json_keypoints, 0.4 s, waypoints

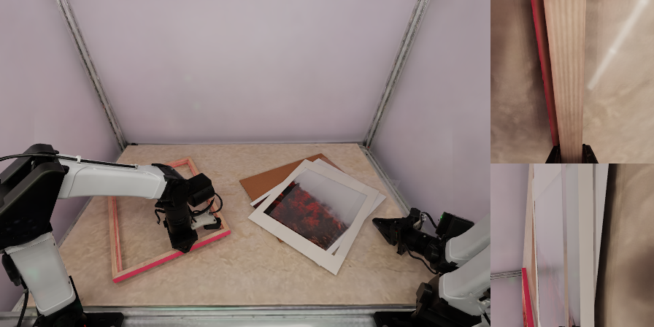R 269 -400 45, 81 47 -35, -24 -28 -93, 2. L 197 179 35, -6 2 -100, -89 -45 4, 14. Camera -174 3 649, 77 0 -64, 0 -100 -1
{"right": {"points": [171.5, -456.9, 87.0, 271.2, -397.0, 55.6, 265.8, -403.1, 34.8]}, "left": {"points": [204.2, 177.0, 154.5, 182.2, 171.9, 35.5, 212.3, 186.9, 34.0]}}

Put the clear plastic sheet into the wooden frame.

{"right": {"points": [174.2, -458.2, 97.5, 273.3, -398.1, 64.6, 268.4, -403.5, 46.0]}, "left": {"points": [202.7, 229.2, 163.3, 186.9, 228.7, 43.9, 206.8, 230.7, 43.0]}}
